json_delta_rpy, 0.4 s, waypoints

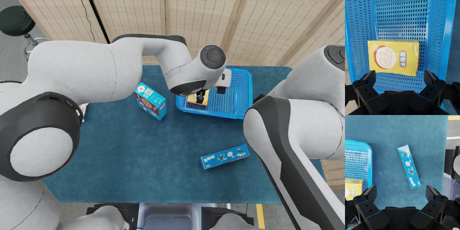R 334 -246 322, 1 1 -100, -100 0 -1, 85. L 558 -101 167, 28 -4 -96, -96 8 -28, 85. Camera 135 -1 866, 39 2 -92, 6 -100 1

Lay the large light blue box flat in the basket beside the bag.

{"right": {"position": {"x": 40.5, "y": 78.5, "z": -24.3}, "rotation": {"roll": -0.1, "pitch": 0.1, "yaw": -7.3}}, "left": {"position": {"x": 10.4, "y": 128.0, "z": 48.7}, "rotation": {"roll": -0.8, "pitch": 4.3, "yaw": 12.3}}}
